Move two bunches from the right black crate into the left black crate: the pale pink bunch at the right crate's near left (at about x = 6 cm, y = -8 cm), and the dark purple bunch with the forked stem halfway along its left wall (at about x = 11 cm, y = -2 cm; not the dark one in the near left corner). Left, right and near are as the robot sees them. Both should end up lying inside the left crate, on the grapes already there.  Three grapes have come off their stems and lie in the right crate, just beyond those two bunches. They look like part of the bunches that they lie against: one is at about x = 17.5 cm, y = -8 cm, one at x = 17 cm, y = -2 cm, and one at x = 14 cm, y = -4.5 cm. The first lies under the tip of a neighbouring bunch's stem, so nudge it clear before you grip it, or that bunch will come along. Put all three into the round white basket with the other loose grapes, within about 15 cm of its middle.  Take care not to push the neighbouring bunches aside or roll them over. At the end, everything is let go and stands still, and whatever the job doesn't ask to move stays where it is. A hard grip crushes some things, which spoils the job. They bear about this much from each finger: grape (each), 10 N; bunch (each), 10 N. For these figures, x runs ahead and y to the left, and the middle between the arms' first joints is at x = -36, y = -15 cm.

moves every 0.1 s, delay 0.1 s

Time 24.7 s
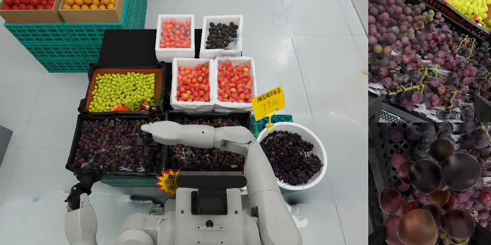C566 R445788344487599500401487504067e561736329 L388771314501560580587461528089e419755168

R479525503501503499500
R485527502
R492526500
R497523499
R499517500e497516490
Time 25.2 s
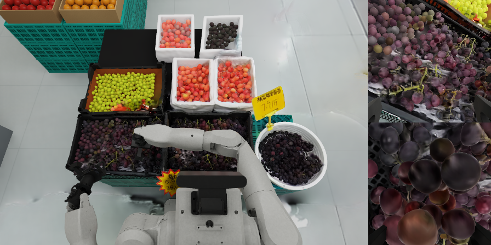C566 R439799346488599501401488508067e552738326 L388771314501560580587461528089e419755168

R500514499e498516490
R501512498
R502509497
R501504499499500500514
R501504499500500500512
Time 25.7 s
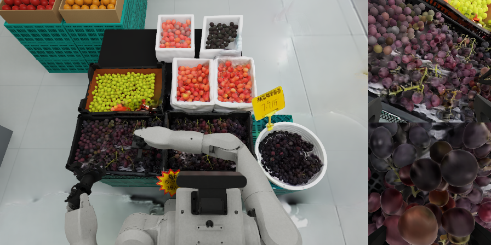C566 R438803346488599502401487508069e551743324 L388771314501560580587461528089e419755168

R501503499500500499506
R502504500
R501503499
R502503500
R502502501
